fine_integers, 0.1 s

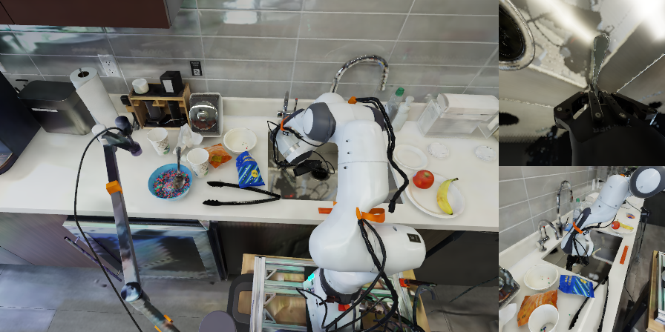R 609 141 24, 19 29 -94, -55 82 14, 9. Camera -267 249 1131, 62 5 -78, 8 -100 0
60903,14123,2427,-7978,27385,3257,929

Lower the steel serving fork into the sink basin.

61088,14141,2526,-7969,27353,3270,297
